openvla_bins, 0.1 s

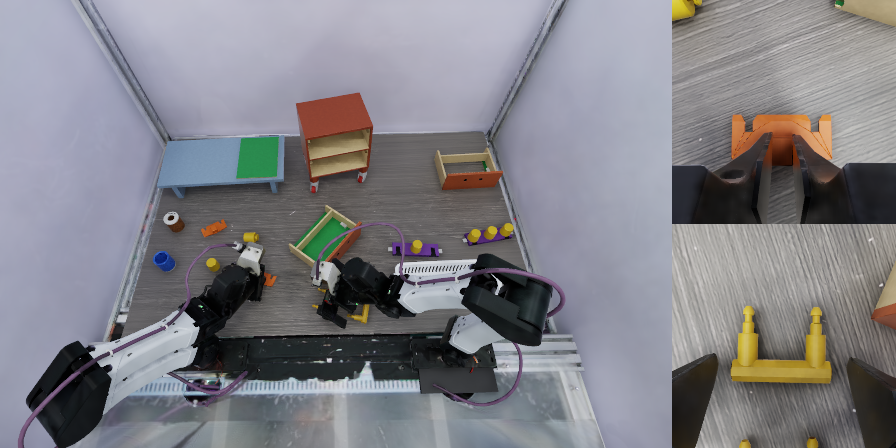R -15 198 933, -74 15 66, 26 -83 49, 90. L -208 145 969, 28 -39 88, 94 28 -17, 16. Camera 929, -1 -51 -86

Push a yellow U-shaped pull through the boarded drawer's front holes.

128 128 128 128 128 128 253 128 128 128 128 128 128 0
